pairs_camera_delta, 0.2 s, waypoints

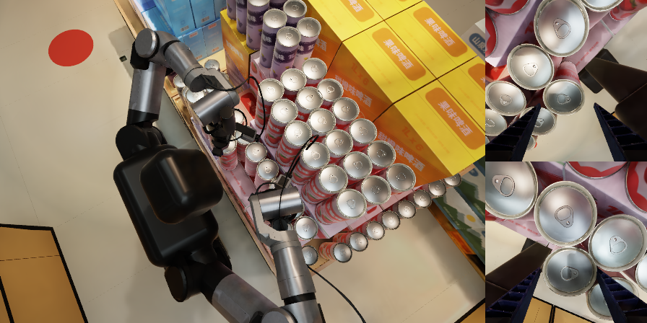R 95 163 918, 9 14 99, 87 48 -14, 88. L -61 -70 952, 7 31 95, -28 92 -28, 90. Camera 1145, 0 -28 -96

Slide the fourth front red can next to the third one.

R: position x=+1 y=+0 z=+5 rotation rx=+0.1 ry=+0.2 rz=+0.0 grip=-1 | L: grip=+1
